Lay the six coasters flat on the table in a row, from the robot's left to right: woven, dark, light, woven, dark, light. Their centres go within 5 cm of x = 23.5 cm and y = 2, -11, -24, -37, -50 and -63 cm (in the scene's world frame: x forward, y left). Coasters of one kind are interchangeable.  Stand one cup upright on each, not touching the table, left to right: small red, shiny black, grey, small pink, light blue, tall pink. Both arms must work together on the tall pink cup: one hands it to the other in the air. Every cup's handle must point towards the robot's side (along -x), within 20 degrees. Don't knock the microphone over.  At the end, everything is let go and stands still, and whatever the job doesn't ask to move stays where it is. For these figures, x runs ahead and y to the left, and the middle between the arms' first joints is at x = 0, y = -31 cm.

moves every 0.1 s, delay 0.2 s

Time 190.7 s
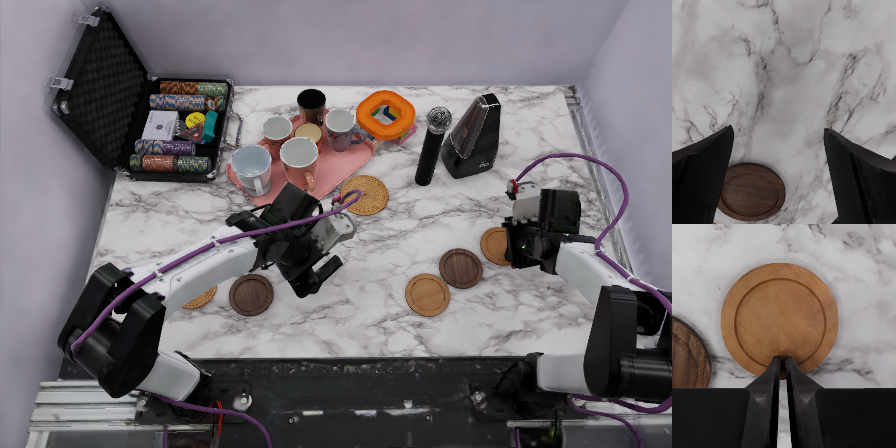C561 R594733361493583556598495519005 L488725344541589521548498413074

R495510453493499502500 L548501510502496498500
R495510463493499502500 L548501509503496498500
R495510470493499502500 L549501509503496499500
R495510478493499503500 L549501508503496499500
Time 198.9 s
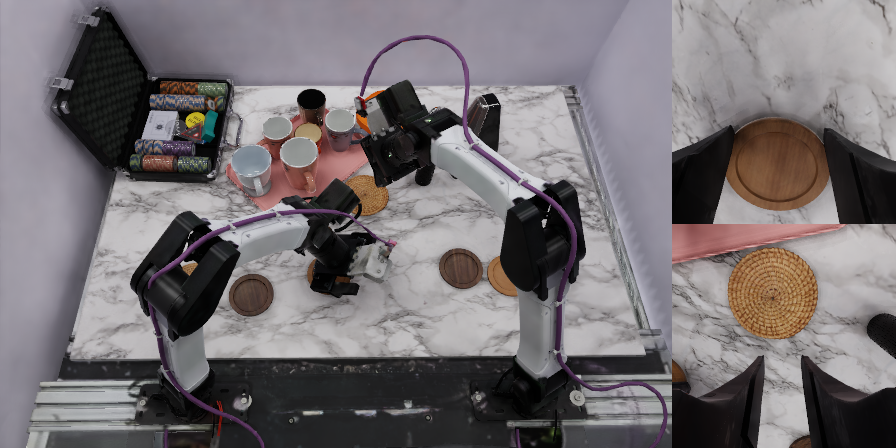C561 R526712398472586542583499556030 L504736348549586485464504407074

R481510518505497502500 L492476490497500502500
R484505514505497502500 L493472494498498500500
R485503513504498502500 L492471495499496500500
R486503512504498502500 L492473494498496500500
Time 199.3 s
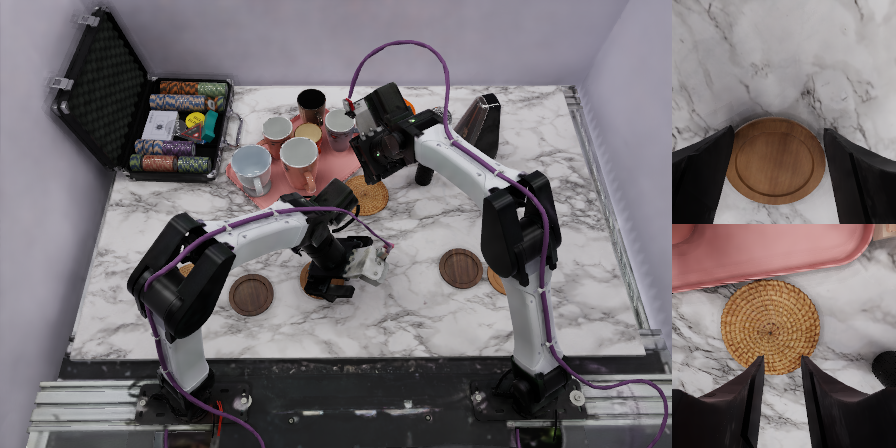C561 R522719404471586542581499558030 L501734345545588482464499407074

R487505510503498501500 L491477494497495501500
R489506508503498501500 L491480495497496501500
R489504507503498501500 L491483495497496501500
R489504507503498501500 L491482495497496501500
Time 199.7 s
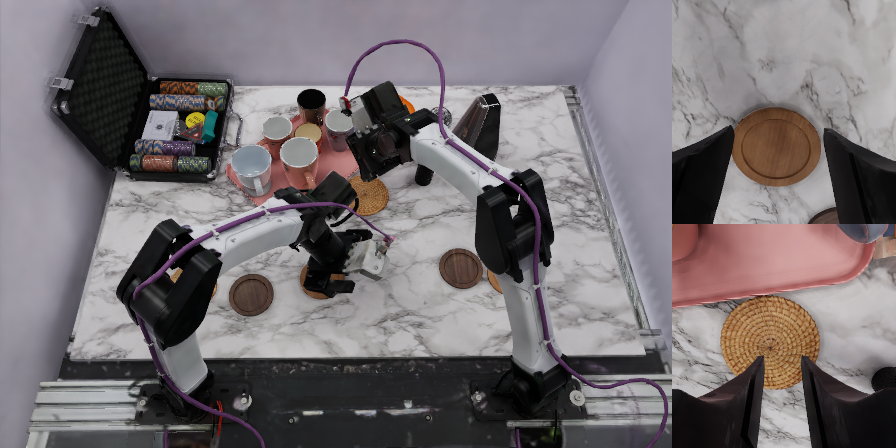C561 R520720407470585543581499559030 L501728345546587484466501406074

R488503507503498501500 L491481496498496500500
R488502507503498501500 L492482496498496500500
R490501505502499501500 L493485496498497500500
R491500503 L494488495498498500500
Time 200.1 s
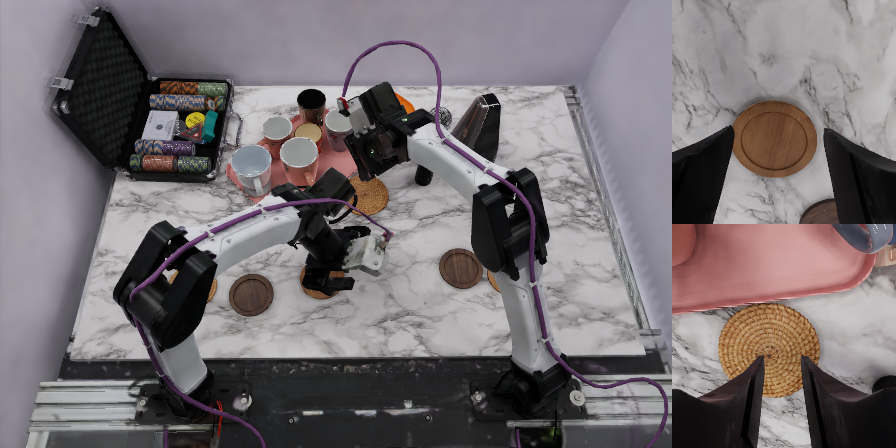C561 R519722408470585543580498559030 L500726345546588485469500405074

R493499502 L495491495
R493500501 L494491495
R493500501 L494491495
R494500501 L495492495
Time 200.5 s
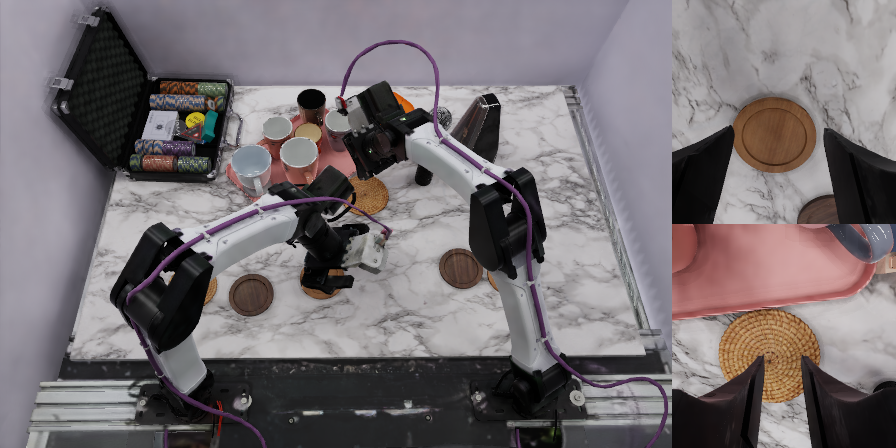C561 R519722409470585543580498560030 L500725345546588486470500404074

R495500501 L498493496
R498500502 L500497497
R500500502
hold
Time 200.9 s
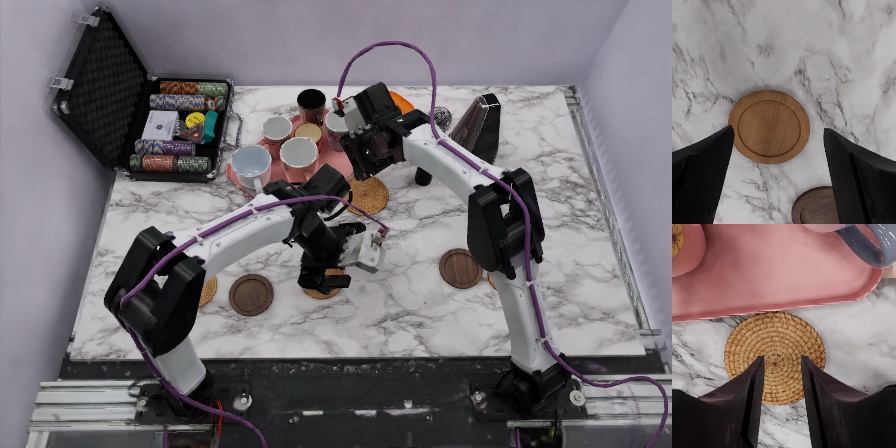C561 R517722409469584544579498561030 L498722344546588486471499404074

hold
R502501500
R502501500
R502501500
